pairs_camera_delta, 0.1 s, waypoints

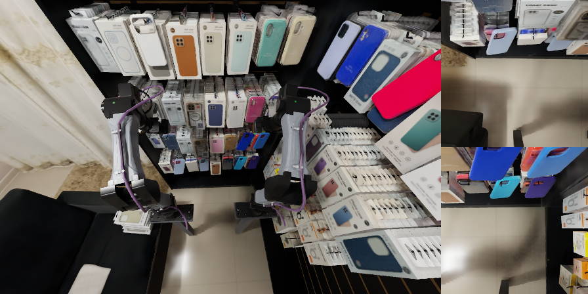R 220 -83 671, -3 15 99, 100 -3 3, 93. L -292 -76 645, -4 14 99, 100 -3 5, 93. Camera 1092, 2 -60 -80

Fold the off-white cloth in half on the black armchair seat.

L: position x=-42 y=-3 z=+23 rotation rx=+0.3 ry=-5.2 rz=-9.1
